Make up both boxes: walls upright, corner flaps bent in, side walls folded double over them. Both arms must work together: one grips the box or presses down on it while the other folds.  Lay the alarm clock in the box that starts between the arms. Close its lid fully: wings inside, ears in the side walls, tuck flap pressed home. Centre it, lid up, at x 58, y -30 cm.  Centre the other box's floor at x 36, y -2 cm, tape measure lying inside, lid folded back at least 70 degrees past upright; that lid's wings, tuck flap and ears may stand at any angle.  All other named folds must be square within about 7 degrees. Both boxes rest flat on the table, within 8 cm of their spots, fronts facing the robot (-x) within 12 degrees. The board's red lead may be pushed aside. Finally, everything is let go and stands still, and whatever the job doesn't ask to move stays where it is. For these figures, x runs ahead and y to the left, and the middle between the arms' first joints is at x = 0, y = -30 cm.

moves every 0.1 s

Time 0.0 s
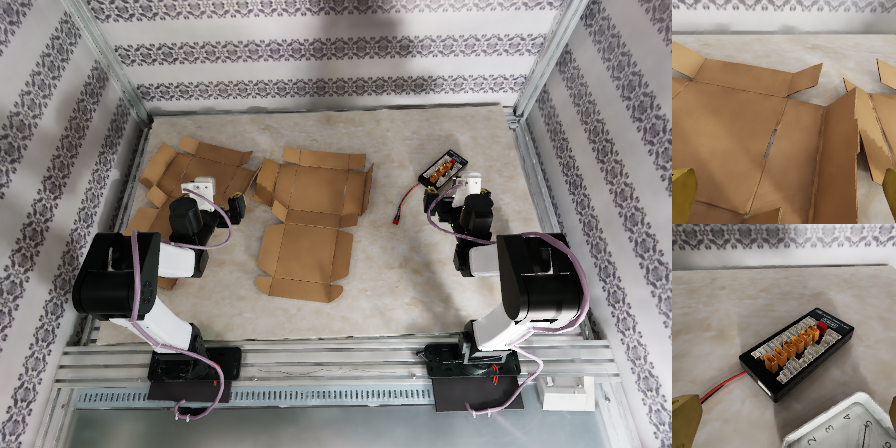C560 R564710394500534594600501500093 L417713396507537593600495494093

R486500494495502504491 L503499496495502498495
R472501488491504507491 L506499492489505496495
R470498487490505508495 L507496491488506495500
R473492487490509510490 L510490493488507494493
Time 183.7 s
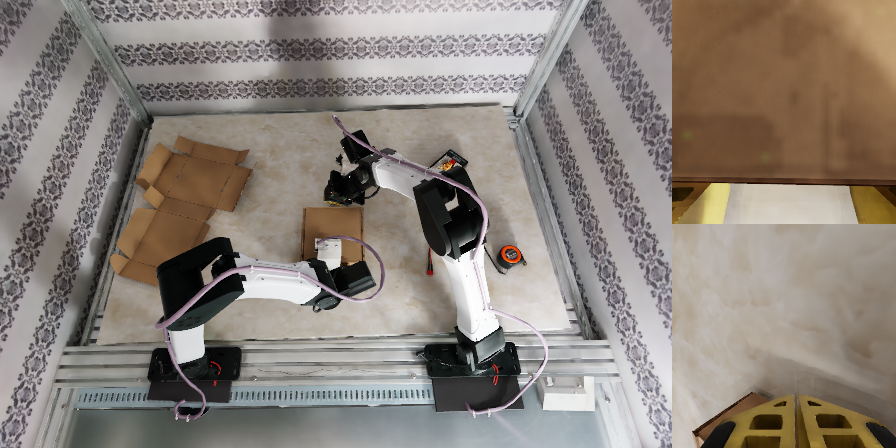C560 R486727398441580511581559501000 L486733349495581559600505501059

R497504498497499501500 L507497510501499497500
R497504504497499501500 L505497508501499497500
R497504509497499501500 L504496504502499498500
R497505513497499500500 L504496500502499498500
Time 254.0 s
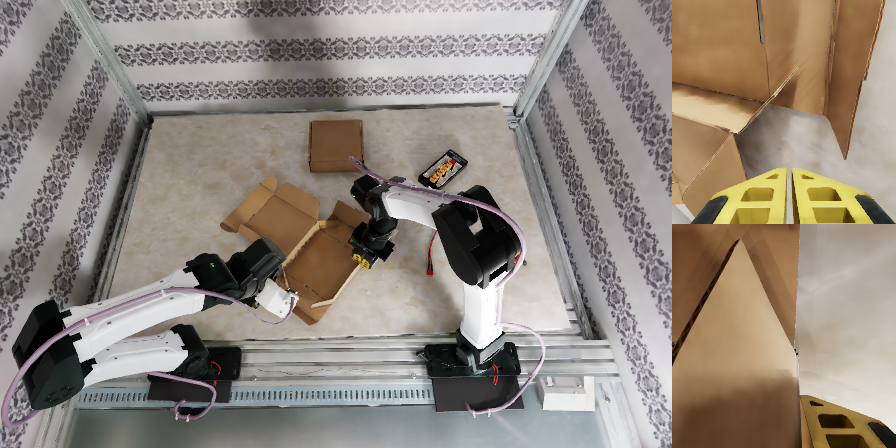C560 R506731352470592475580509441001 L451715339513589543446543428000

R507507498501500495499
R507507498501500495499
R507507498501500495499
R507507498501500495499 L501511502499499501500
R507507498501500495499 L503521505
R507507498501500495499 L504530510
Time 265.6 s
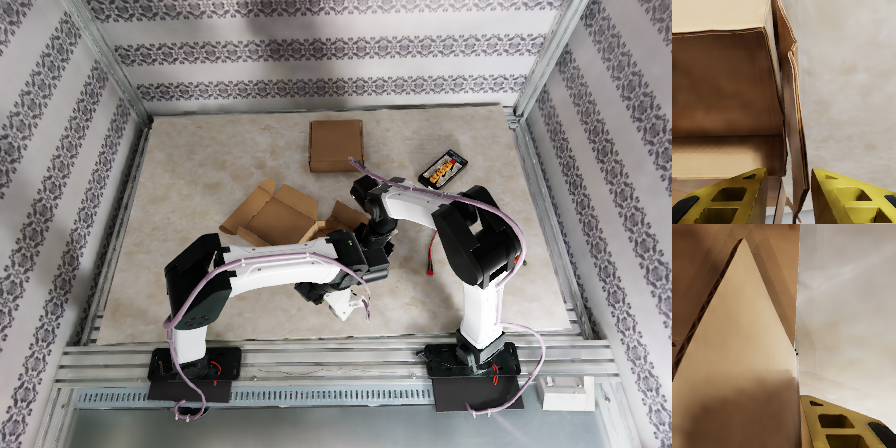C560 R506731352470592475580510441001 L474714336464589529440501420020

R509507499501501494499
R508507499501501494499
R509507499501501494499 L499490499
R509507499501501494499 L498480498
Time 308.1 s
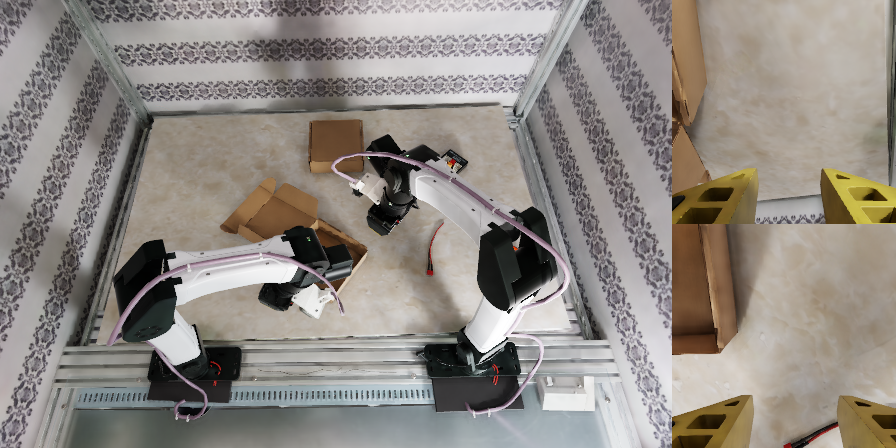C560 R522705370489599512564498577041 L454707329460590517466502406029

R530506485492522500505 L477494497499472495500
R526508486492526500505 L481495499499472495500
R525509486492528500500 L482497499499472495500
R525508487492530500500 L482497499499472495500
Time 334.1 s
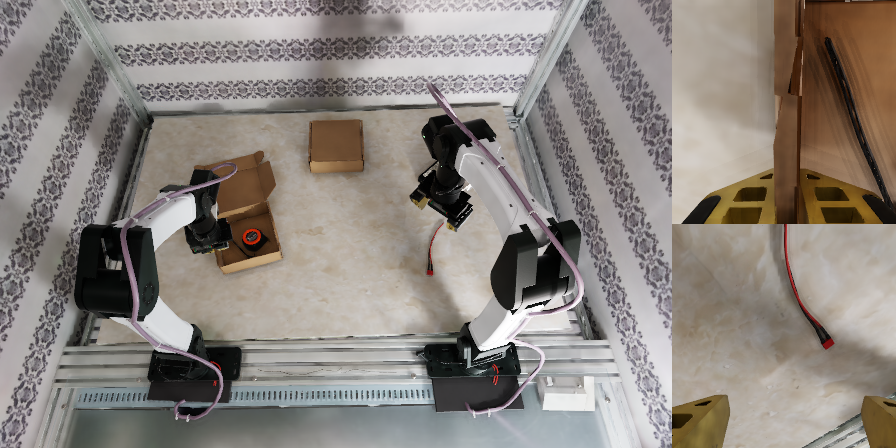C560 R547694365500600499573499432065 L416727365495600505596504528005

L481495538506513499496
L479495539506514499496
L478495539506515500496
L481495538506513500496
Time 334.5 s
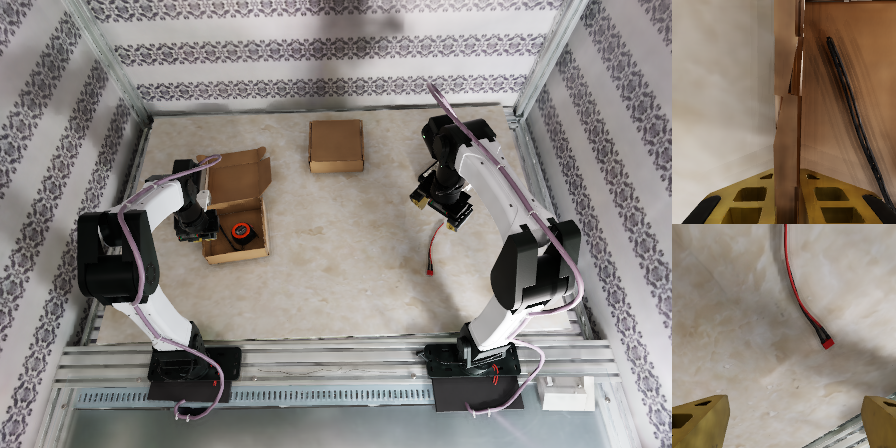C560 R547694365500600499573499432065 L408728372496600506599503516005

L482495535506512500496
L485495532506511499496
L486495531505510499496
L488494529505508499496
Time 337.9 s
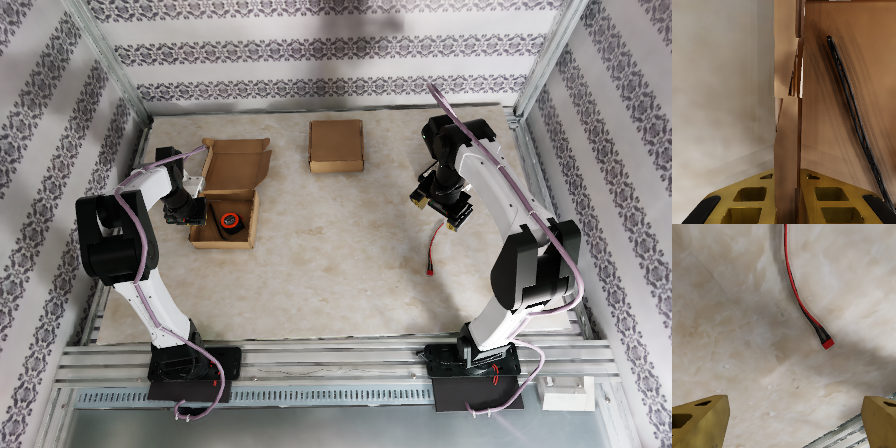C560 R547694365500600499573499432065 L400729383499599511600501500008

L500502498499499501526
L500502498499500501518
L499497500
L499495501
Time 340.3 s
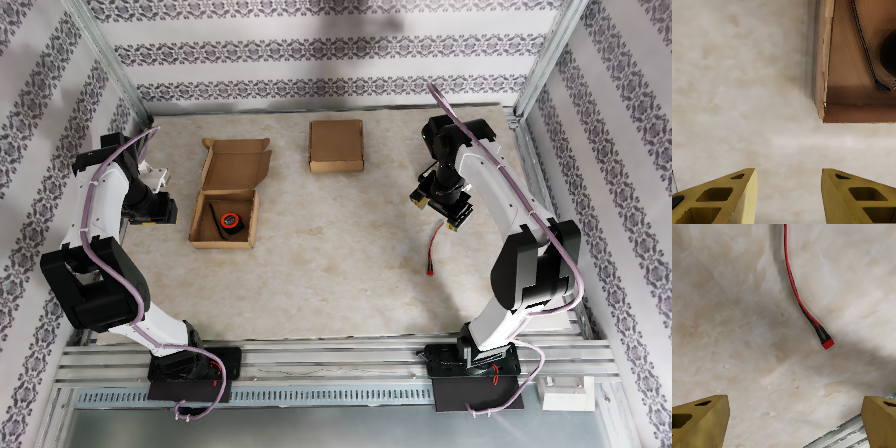C560 R547694365500600499573499432065 L392699367497599511600503501030

L502492496
L501492497
L501494498
L501495499
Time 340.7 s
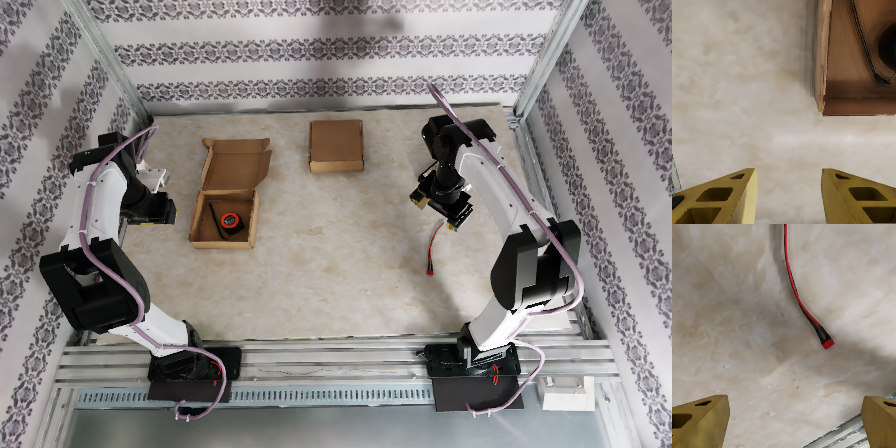C560 R547694365500600499573499432065 L392698366497599511600503500030

L502497500
hold
hold
hold
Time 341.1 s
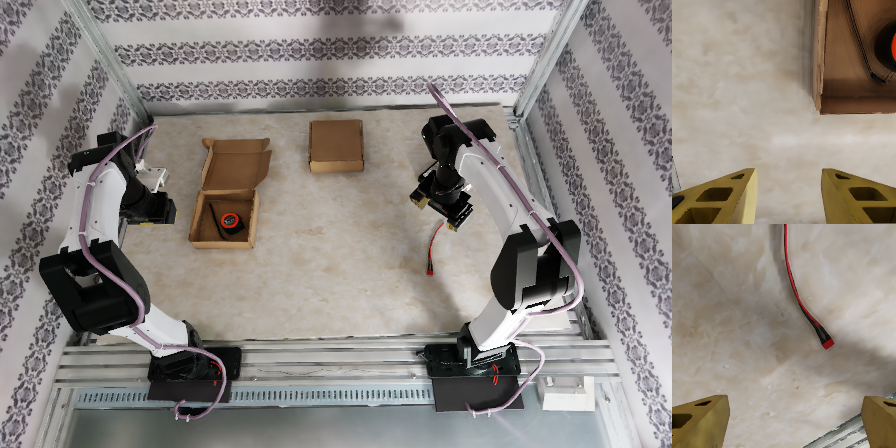C560 R547694365500600499573499432065 L392697366498599511600502500030

hold
hold
hold
hold
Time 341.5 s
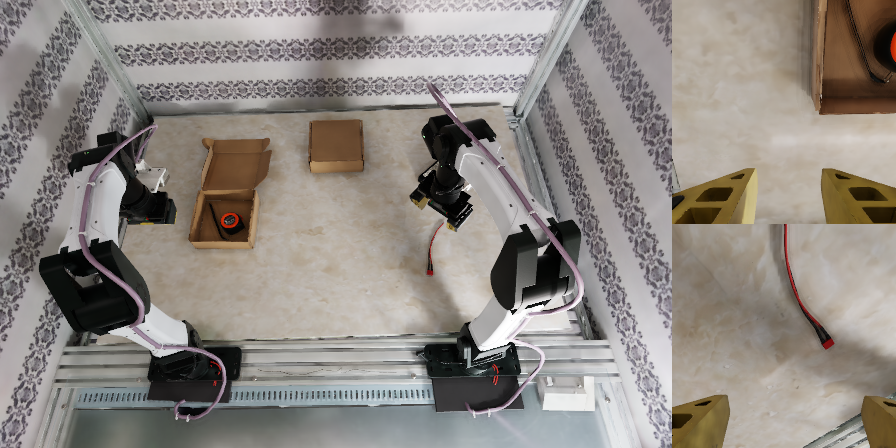C560 R547694365500600499573499432065 L392697366498599511600502500030

hold
hold
hold
hold
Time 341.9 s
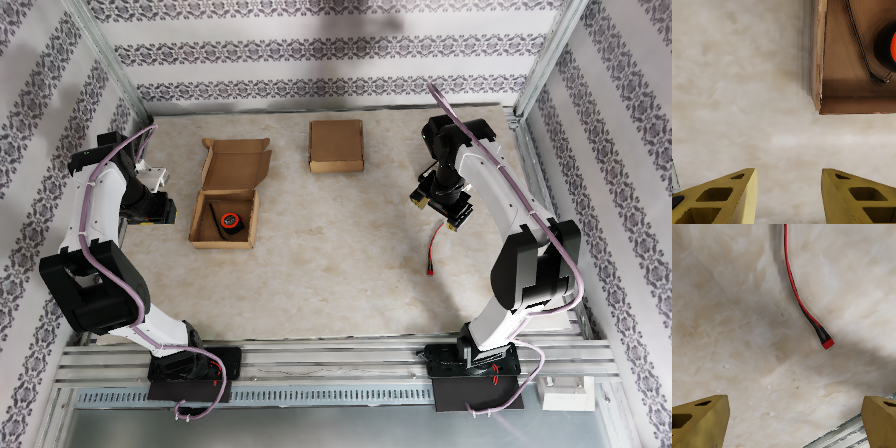C560 R547694365500600499573499432065 L392697366498599511600502500030

hold
hold
hold
hold
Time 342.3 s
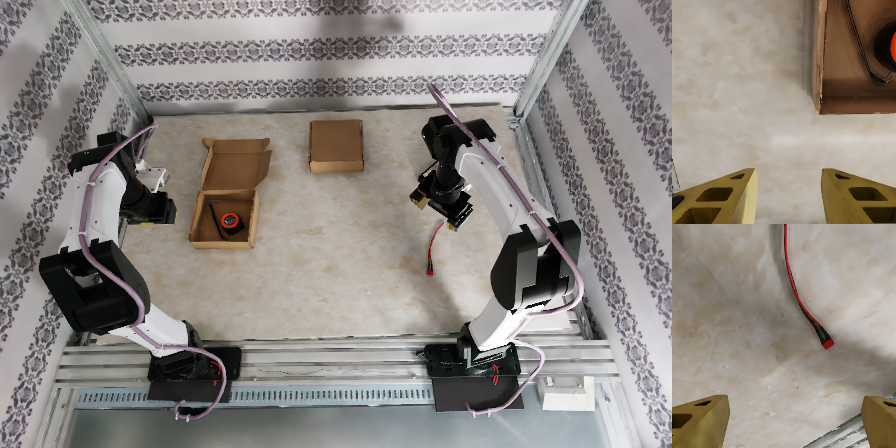C560 R547694365500600499573499432065 L392697366498599511600502500030

done
